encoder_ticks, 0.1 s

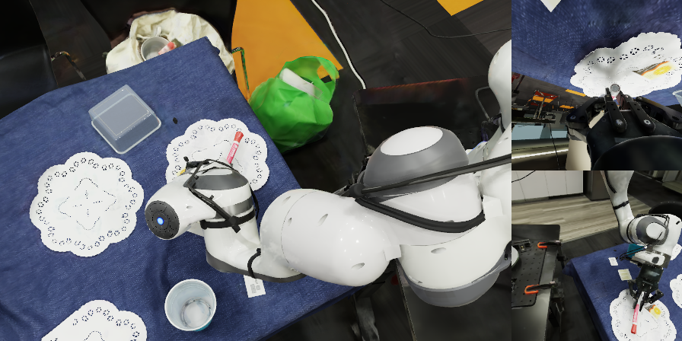R joints 40 70 -46 -105 14 134 112, 510 -178 44, -34 -58 -74, 88 -48 -3, 18. Camera 515 322 1090, -6 -42 -91, -99 15 0
2504,2843,1529,854,2203,3573,3328,18

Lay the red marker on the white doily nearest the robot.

2490,2864,1539,883,2216,3581,3348,0
